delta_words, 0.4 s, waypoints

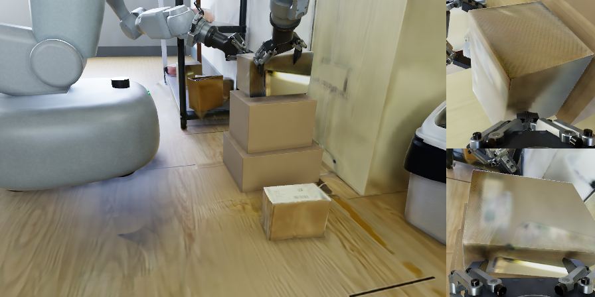R 154 150 876, 8 75 66, 92 -31 24, 97. L 120 146 1002, 87 36 -33, -22 89 39, 0. Camera 507, 0 41 91, 100 -1 0

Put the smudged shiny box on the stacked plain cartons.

R down 11 away 10 tipaway 1 ccw 1 L down 9 near 9 cw 1 tipright 1
